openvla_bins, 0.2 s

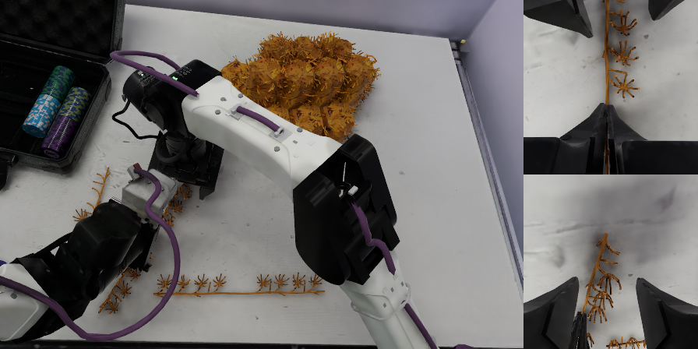R -128 19 754, -8 32 95, 98 21 1, 55. L -178 87 723, 28 -37 89, 89 45 -10, 3. Camera 717, 13 -47 -87

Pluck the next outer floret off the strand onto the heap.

128 129 129 128 128 128 154 128 128 128 128 128 128 0
